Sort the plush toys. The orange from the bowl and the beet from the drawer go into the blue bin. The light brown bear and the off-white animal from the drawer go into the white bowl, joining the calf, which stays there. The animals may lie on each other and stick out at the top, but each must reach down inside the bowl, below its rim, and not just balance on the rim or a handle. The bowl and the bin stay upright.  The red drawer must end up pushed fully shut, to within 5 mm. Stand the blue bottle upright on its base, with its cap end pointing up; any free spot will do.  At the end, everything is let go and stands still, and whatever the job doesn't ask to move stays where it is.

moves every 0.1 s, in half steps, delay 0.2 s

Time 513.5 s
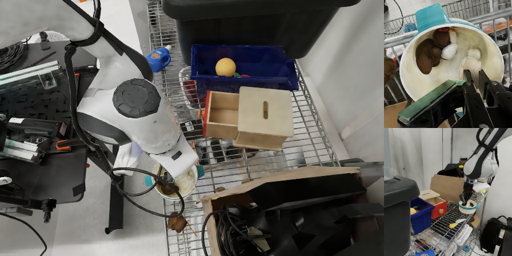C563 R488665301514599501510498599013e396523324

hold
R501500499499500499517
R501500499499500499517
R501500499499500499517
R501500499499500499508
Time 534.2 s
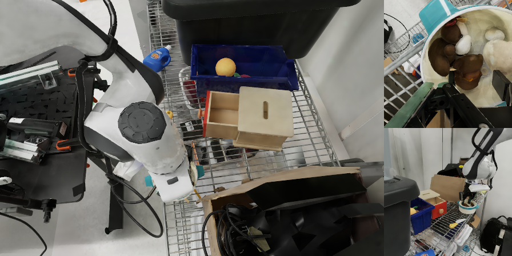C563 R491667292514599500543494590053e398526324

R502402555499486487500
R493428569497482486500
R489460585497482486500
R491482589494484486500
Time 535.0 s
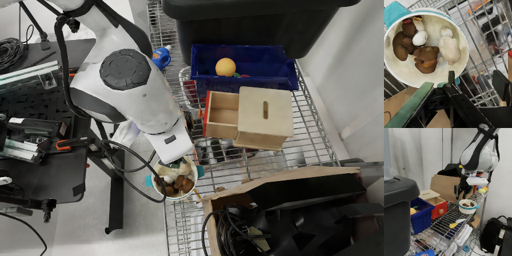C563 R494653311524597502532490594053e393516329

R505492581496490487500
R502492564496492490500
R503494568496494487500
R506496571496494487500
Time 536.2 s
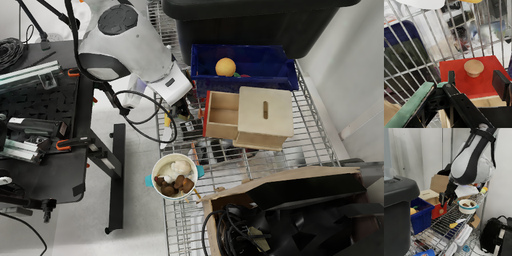C563 R498655343537593505514489598053e396518340

R610532480496498493500
R620524475497498494500
R617518478
R596514483
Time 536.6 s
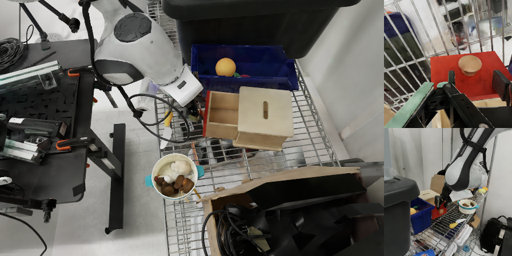C563 R508659342539592505513489598053e400525340

R586514484
R576516485
R571516486
R565516488494498497500
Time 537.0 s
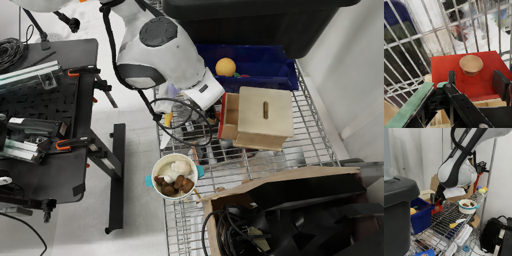C563 R519659341539592506513488598053e404531340

R552516490494498497500
R547516493
R541514496
R540512494
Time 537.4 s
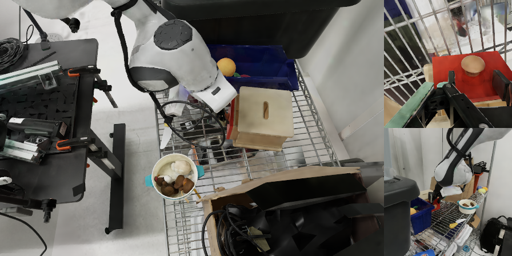C563 R524660339540592505513488598053e406535340

R538512496
R538512496
R538512496
R533512496
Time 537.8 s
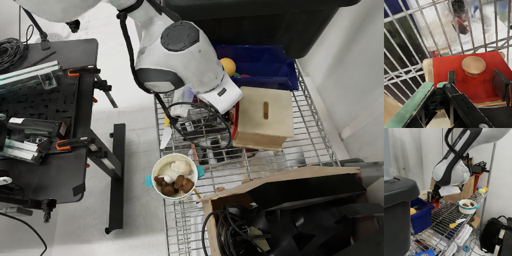C563 R527660339540592506513488598053e407538339

R527512498
R521512498
R517510500
R517510500
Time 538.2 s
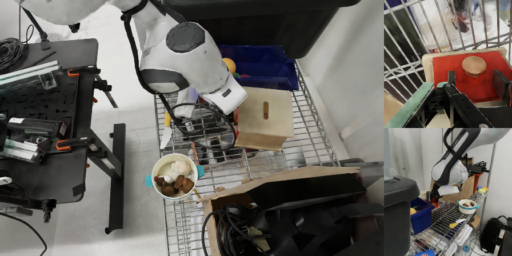C563 R529660339540592506513488598053e407539340

R516510499
R514510500
R510508501
R506504500
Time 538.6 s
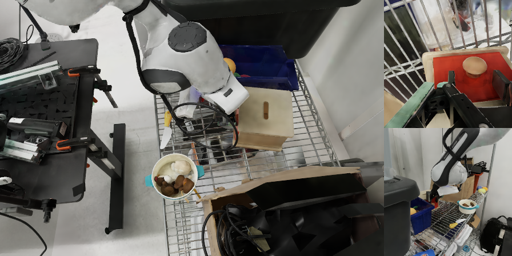C563 R531661339540592504512490599053e408541340

hold
hold
R500496500
hold
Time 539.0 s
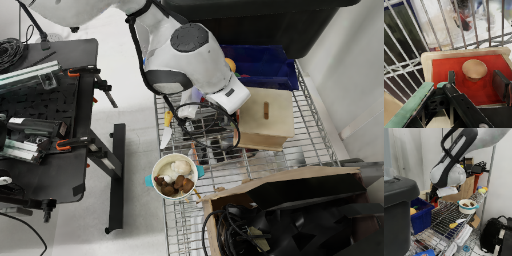C563 R532662339540591504512491599053e409542341

hold
hold
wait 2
R470492504501500499536
R441484509503500500536
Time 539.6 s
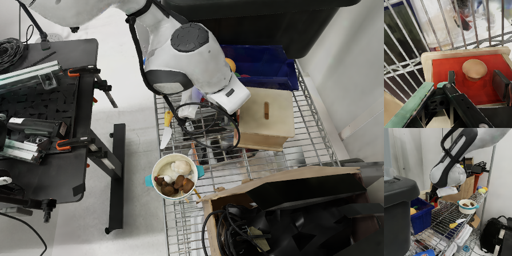C563 R532662339540591504512491599053e408542341

R429484509503500500533
R407470509504492504524
R393456509507484507514
R383442508510476507505
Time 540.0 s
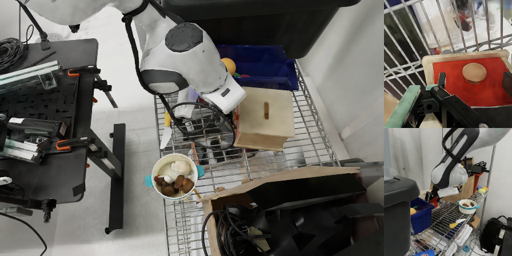C563 R528661339541591504513490599084e407538340

R401448503509478506500
R383438513507472504500
R364430529506464503500
R357434545504462504500
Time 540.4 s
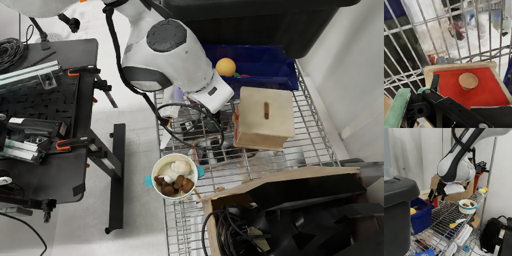C563 R518655339538592511506486599088e401528334

R359436552501464501500
R364444552500466500500
R390460540499474499500
R397470542497476497500
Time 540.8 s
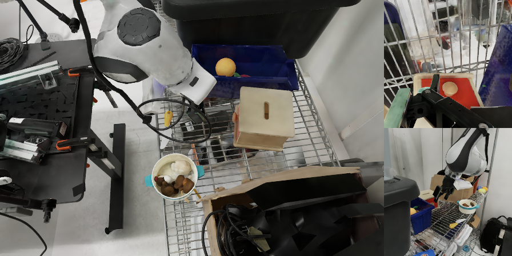C563 R503647346534592520491482598088e393518329

R400476544497476494500
R397476553496472493500
R413480540496476493500
R413482543494476492500
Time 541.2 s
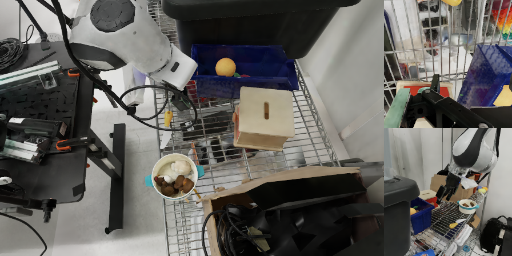C563 R493644353533591524481481596088e387511327

R411486547494476492500
R406488556494474492500
R420490541493478493500
R421492543491478492500
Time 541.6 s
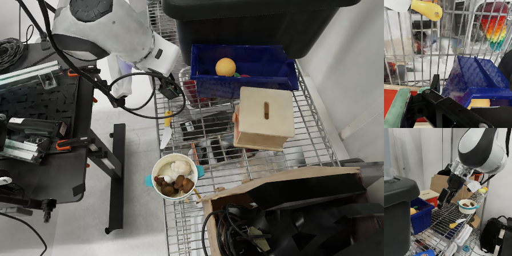C563 R484643362532591528471482594088e384508327

R422496547490476490500
R417500558491472489500
R428500544493476490500
R431504544491474489500
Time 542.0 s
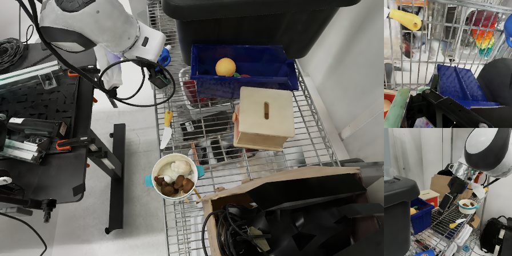C563 R476644371532590529462484591088e382506328

R434508547489472489500
R431514555489468486500
R442512547490472487500
R447520551489470486500
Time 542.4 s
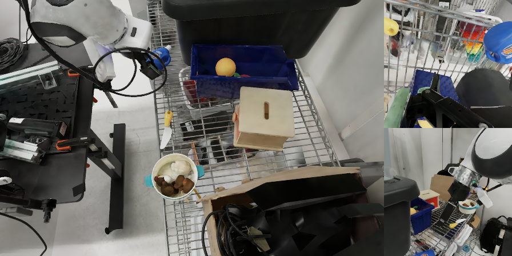C563 R468646379532590531452487587088e382506330

R454526550489468486500
R459532547489468486500
R463532543490470487500
R472530534490472487500
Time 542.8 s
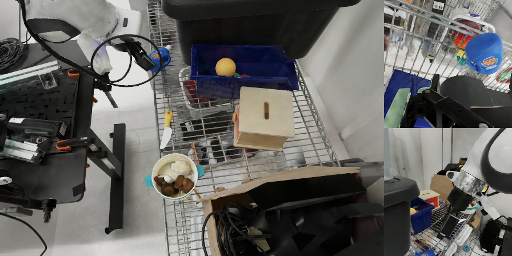C563 R462649388532589532441492581088e384507334

R480528523490474487500
R486524517490476487500
R490520513491478489500
R493518513493480490500
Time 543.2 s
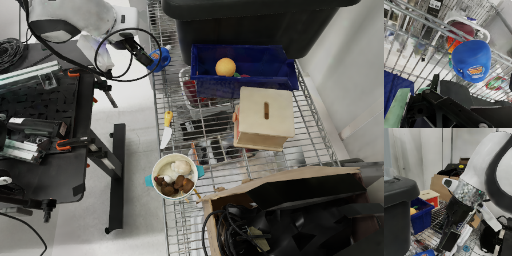C563 R459653393531589532434496575088e388509338

R497516514493480490500
R500514514494480489500
R500514514494482489500
R500510511496486490500
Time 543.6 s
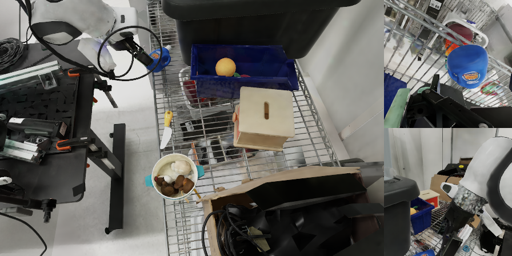C563 R458656395531590532429500570088e389511340

R499506507496488493500
R499502504497490494500
R501500501497490494500
R500500500497492494500
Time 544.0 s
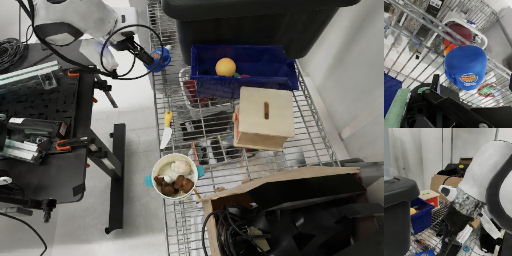C563 R458657396531589532427501568088e391512341

R499500501497492494500
R499500501499494496500
R496500501499496496500
hold
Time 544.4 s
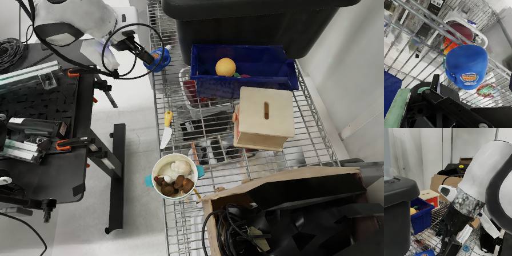C563 R459657396532589532425503567088e391512341

R496500499
R496500499
R494500497
R494498497
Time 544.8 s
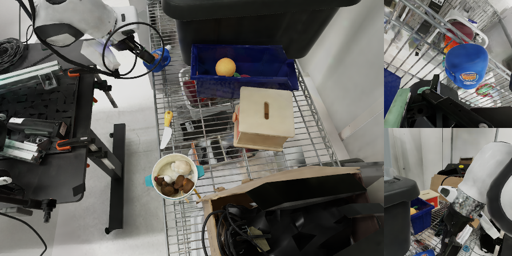C563 R459657396533589532425504566088e391513341

R496498499
hold
hold
hold
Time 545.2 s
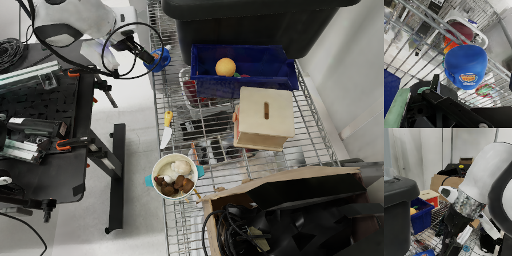C563 R458657396533589532425504566088e391513341

hold
R510522504500490500500
R518542510500480500500
R521548510500480500500
R528558514501486501500
R531560517501492501500
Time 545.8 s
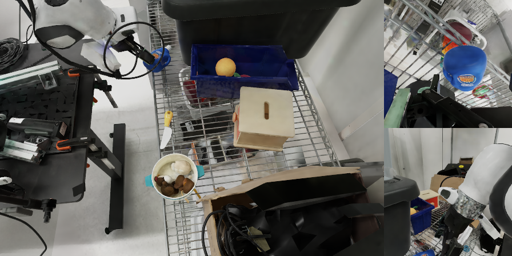C563 R458659397532589533421506561088e393515341

R530556521
R526544520
R524538521
R524532518
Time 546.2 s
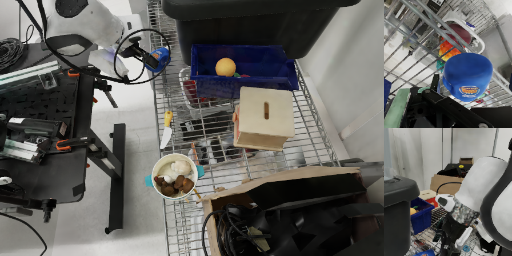C563 R460666398530589534419505558088e397520341

R524530515
R524530513
R523530511
R523532511
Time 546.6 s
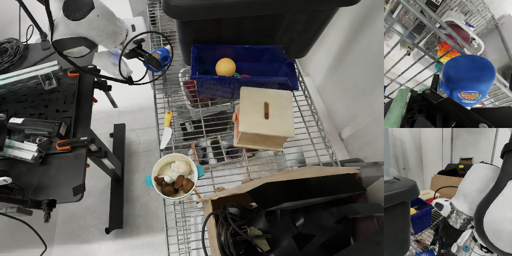C563 R461669399529589534419505558088e399523342

R520528511
R518524510
R517518508
R516514507
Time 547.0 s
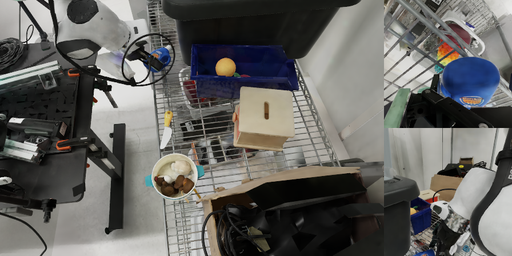C563 R462671400529589534419505558088e401525343

R514512506
R514512506
R513512504
R508510503
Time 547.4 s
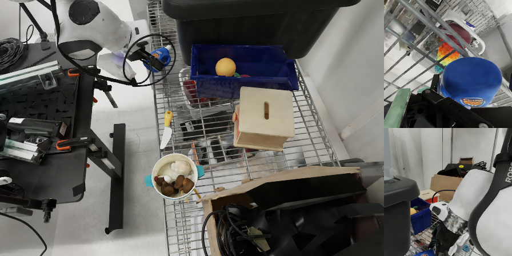C563 R463672401530589535419505558088e401526343

R504506501
hold
hold
R500496500
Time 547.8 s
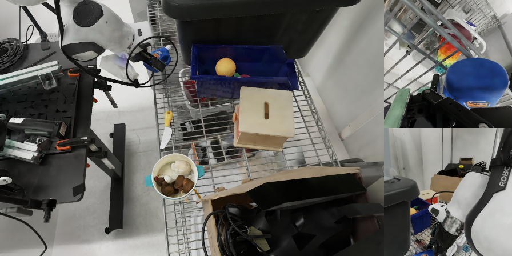C563 R464674401530589535418505558088e402528343

R499496499
R499496499
R499496499
R499496499
R499496499
R499496499
R499496499
R499496499
R499496499
R497496500
R497496500
R497498500
R496498501
R494500500
R494500500
R496500499
R496500499
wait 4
